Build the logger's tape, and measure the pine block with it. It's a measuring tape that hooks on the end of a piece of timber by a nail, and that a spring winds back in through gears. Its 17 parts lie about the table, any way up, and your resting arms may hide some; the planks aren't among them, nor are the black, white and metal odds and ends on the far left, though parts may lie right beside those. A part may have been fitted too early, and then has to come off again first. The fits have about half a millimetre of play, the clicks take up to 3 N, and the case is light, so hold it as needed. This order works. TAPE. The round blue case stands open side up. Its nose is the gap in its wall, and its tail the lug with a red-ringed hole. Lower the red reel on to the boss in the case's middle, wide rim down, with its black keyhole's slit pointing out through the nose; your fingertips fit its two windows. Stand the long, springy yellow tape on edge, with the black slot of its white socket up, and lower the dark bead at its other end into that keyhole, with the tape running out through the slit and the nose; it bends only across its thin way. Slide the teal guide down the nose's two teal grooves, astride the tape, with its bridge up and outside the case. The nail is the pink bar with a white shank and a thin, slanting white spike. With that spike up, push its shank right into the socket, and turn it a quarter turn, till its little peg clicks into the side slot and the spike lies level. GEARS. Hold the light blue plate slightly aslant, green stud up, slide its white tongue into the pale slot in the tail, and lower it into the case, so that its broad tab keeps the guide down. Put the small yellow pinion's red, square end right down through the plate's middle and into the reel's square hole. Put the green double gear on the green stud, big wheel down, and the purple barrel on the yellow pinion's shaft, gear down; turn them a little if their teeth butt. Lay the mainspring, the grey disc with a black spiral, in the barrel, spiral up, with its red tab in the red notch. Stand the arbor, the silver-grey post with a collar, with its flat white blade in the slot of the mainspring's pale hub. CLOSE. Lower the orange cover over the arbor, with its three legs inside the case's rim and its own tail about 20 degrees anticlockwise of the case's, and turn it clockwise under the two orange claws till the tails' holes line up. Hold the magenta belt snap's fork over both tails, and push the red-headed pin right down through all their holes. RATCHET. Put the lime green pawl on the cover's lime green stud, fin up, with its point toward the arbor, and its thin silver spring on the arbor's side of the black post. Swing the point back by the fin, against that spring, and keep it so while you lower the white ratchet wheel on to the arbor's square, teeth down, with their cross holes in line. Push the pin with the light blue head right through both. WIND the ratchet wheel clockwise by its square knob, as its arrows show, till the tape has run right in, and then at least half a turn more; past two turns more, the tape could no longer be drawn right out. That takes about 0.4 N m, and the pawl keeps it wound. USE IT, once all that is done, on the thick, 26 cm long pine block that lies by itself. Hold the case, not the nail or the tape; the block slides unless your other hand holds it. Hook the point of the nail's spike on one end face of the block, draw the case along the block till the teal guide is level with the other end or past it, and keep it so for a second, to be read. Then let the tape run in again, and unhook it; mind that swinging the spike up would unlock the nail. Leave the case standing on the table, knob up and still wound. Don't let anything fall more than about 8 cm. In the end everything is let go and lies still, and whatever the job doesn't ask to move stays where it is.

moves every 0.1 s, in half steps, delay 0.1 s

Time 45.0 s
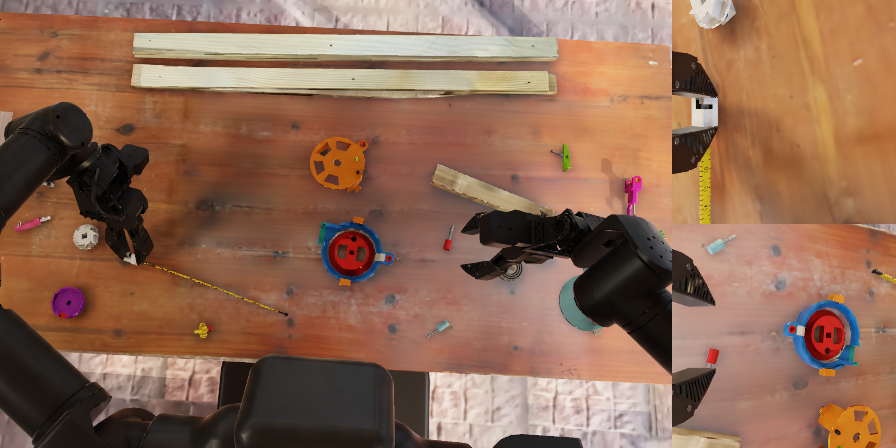C577 R559753296459591503506500600059e625675217 L397777295487589456596499471028e382675274

hold
hold
hold
L500500502500500500515
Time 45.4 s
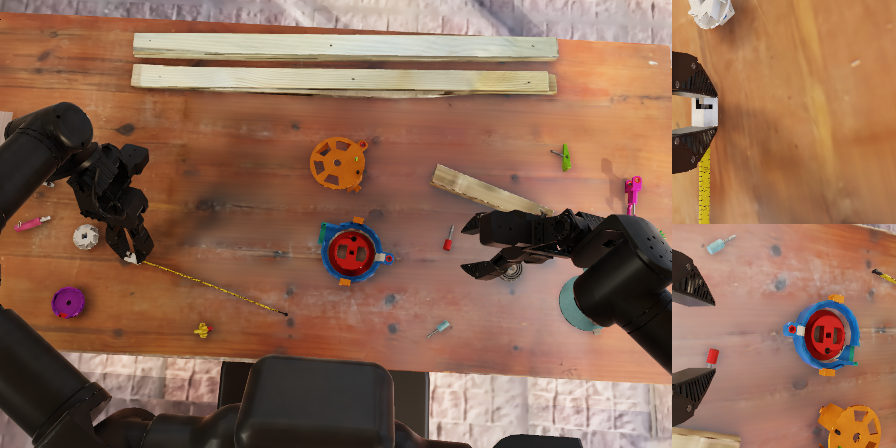C577 R559753296459591503506500600059e625675217 L397778296487589456596500471028e382675274

L500500500500500500515
L500500500500500500513
L500500500500500500506
hold
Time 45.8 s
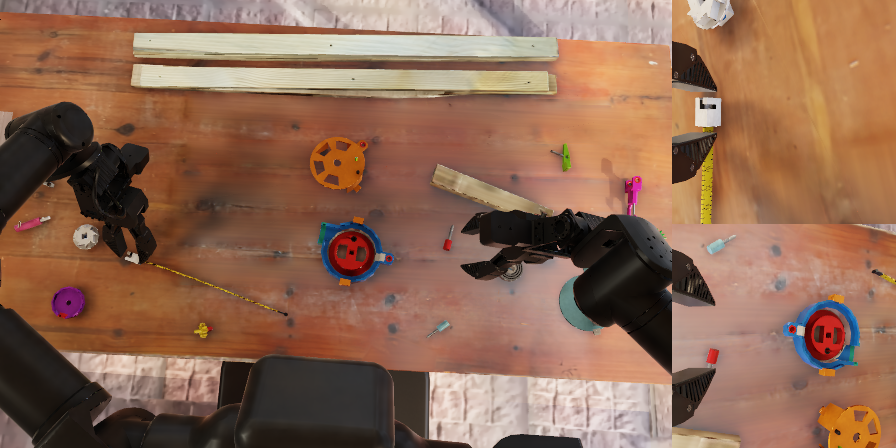C577 R559753296459591503506500600059e625675217 L397778296487589456596500471041e382674274

hold
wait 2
L502484500508500497500
L502466500516500495500
L523464492523520490484
